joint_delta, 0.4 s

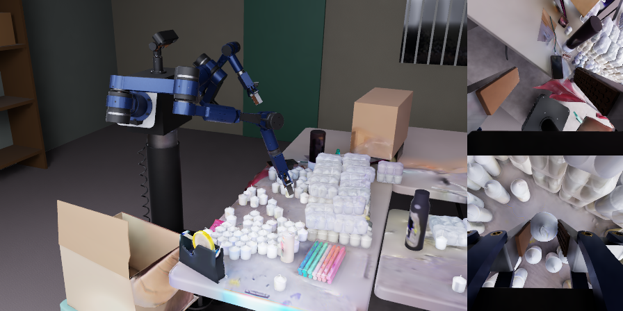R joints -1 66 -62 92 55 23, 583 -109 95, 31 19 -93, 53 -85 0, 34. L joints -53 -77 -153 88 -107 136, 273 485 298, 55 0 -83, 47 -83 31, 75. Camera 932 -1742 847, -32 88 -34, 94 34 0

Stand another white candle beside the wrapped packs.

R513599627498518550490
